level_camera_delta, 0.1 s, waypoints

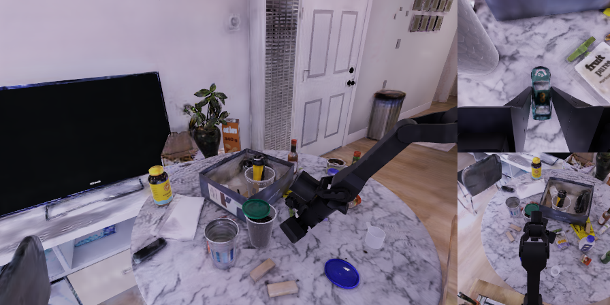R 191 542 546, -30 87 39, 79 -1 61, 24. Camera 582, -2 43 90, 100 5 0

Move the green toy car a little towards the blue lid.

R499494500499500500494
